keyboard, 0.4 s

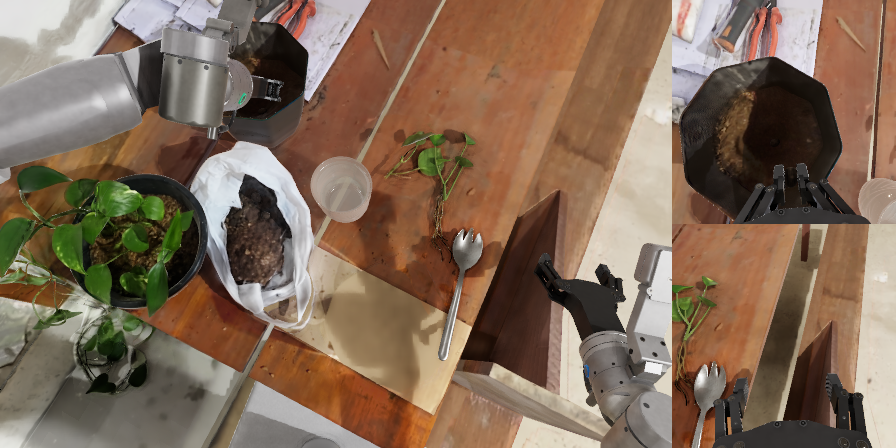R 331 642 139, 13 60 79, 98 3 -19, 72. L -107 587 391, 10 84 54, 97 3 -24, 13. Camera 769, 0 95 30, 100 0 0

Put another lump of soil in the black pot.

L> a5 f38 w39 k4 e4 x7
